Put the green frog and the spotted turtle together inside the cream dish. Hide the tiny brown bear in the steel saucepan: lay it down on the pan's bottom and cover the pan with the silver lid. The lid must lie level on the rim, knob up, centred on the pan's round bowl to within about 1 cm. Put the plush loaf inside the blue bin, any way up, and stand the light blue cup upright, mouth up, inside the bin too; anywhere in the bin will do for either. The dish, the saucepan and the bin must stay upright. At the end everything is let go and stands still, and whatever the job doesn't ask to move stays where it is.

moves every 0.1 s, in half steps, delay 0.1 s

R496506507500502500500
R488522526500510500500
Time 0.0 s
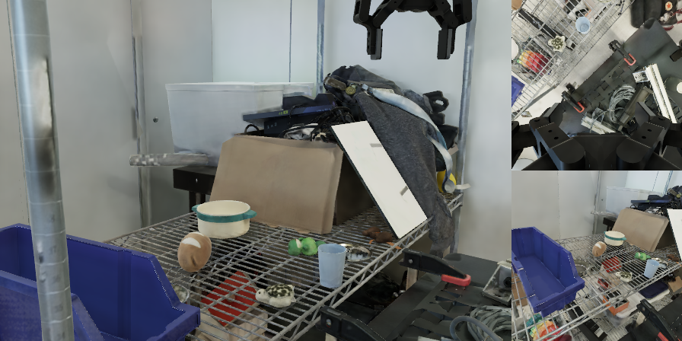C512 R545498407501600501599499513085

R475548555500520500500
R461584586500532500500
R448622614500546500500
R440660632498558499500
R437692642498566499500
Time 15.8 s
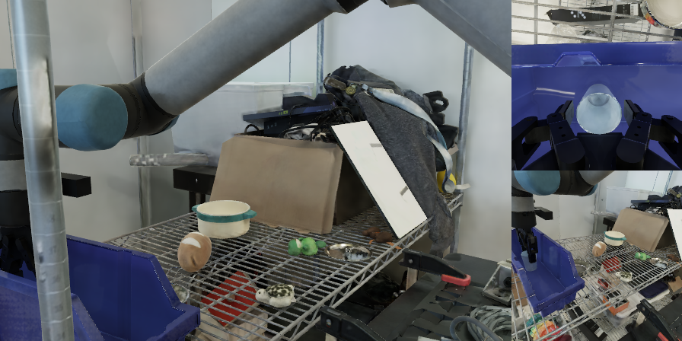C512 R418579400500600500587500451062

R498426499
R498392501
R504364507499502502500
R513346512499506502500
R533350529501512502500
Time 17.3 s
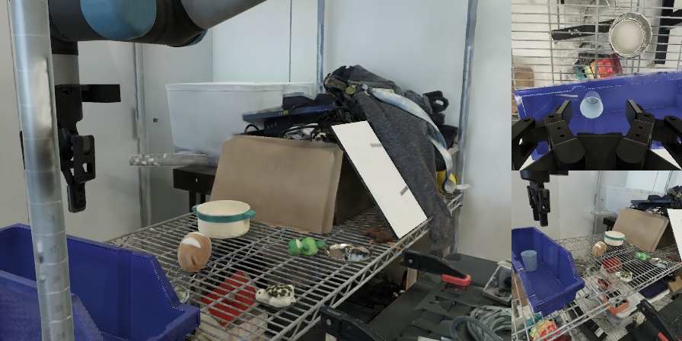C512 R428547408501600500582499443064

R500494500
hold
hold
hold
hold
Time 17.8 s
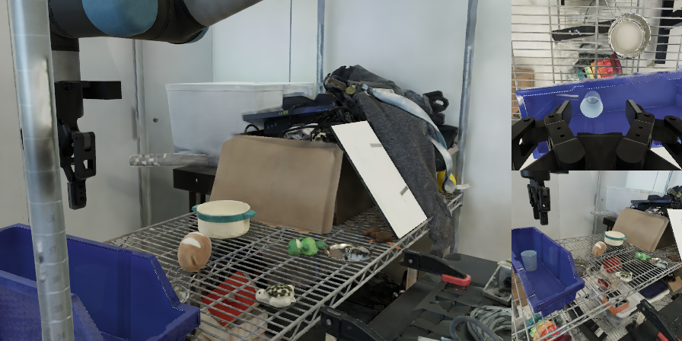C512 R428546408500600500582500443064

hold
R509508517500502500500
R537526570500514500500
R584550641500532500500
R644578718500552500500
R632568691500546500500
R684586730502560501500
R646566671502546501500
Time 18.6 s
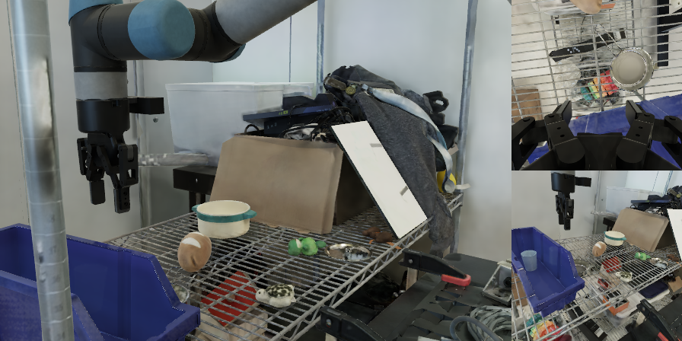C512 R441553429501600500571499430064

R705582703502560501500
R662564653500548500500
R725580680500562500500
R676562634500548500500
R732576649500560500500
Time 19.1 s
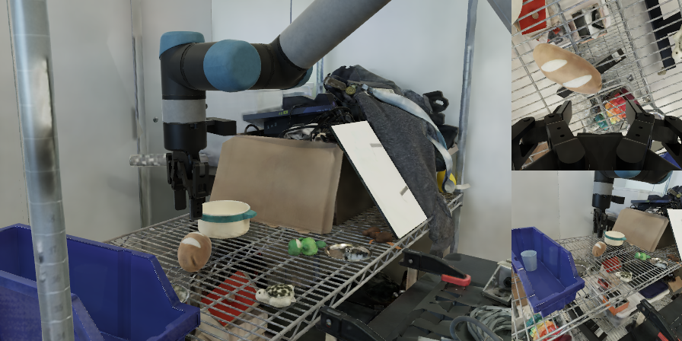C512 R468564457500600500549500413064

R680556608500546500500
R723566613500556500500
R743568602500560500500
R696554577502548501500
R690550563502546501500
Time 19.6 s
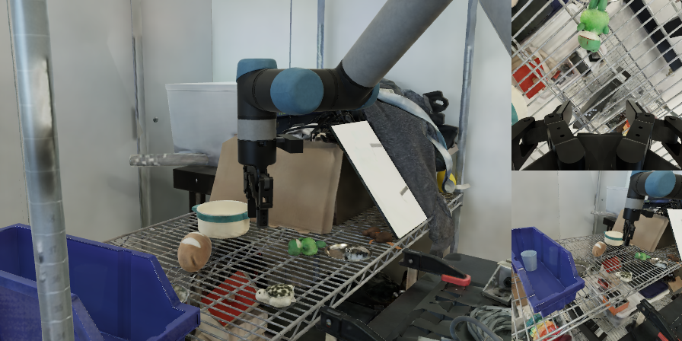C512 R500574475501600499523499403064

R648538541502536501500
R602526527500526500500
R564516516500516500500
R535508509500510500500
R518504503
